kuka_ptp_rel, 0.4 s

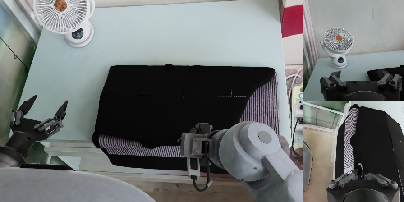R joints -75 46 13 130 -30 -28 -61, 324 -103 104, 38 46 -80, 91 -2 41, 10. L joints 109 -69 -36 -130 -19 8 -1, 387 234 196, 95 -16 -26, -17 -99 1, 90. Camera 15 -195 891, 46 21 -86, 11 -98 -18

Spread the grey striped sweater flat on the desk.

R: PTP_REL {A1 -1.03, A2 2.08, A3 -0.38, A4 -3.11, A5 -1.28, A6 3.03, A7 0.81}
R: GRIP(0.0)
